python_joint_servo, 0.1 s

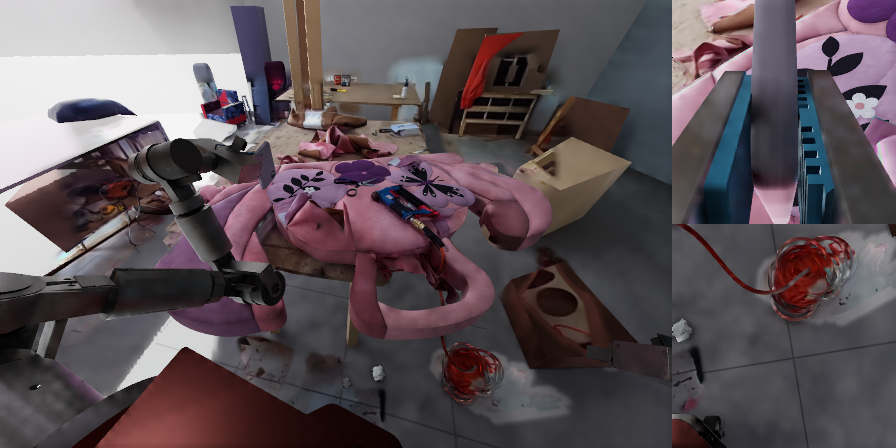R joints 139 -66 65 113 32 -117 -144, 407 -411 117, 50 0 -87, 0 -100 0, 74. L joints -134 -104 76 -130 12 101 35, 524 477 322, 93 11 -35, 1 -96 -27, 10. Torso joints 255. Base. Head 23 41. Camera 51 30 603, 69 30 -66, 39 -92 0
right.servo_j([2.419, -1.160, 1.127, 1.976, 0.565, -2.047, -2.520])
right.gripper.move(0.074)
left.servo_j([-2.345, -1.809, 1.329, -2.277, 0.212, 1.759, 0.617])
left.gripper.move(0.010)
torso.move(0.255)
base.move(0.000, 0.000, 0.000)
head.move(0.397, 0.719)

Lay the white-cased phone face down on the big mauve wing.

left.servo_j([-2.563, -1.841, 0.849, -2.274, 0.107, 1.898, 0.763])
left.gripper.move(0.000)
base.move(0.000, 0.000, -0.005)
